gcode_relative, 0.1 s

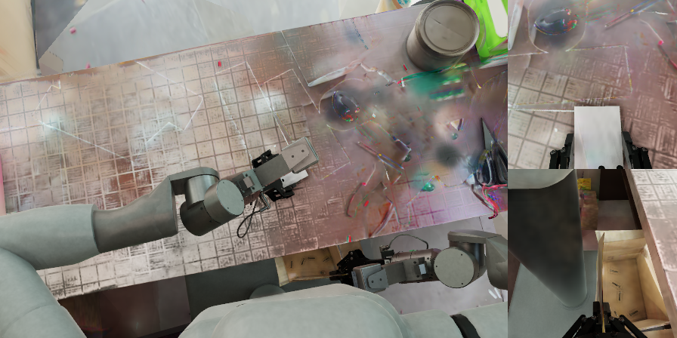R 80 -136 -53, 2 74 -67, 100 -3 0, 2. L 299 -64 17, 23 -53 -82, -95 -32 -6, 59. Camera 151 19 961, 17 -3 -98, -17 -99 0

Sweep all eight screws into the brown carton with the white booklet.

T1 G91 G1 X0.0 Y0.0 Z0.0 A0.0 B0.0 C0.0 S0.0
T2 G91 G1 X-14.7 Y-5.2 Z0.0 A-0.1 B0.1 C-1.7 S17.8
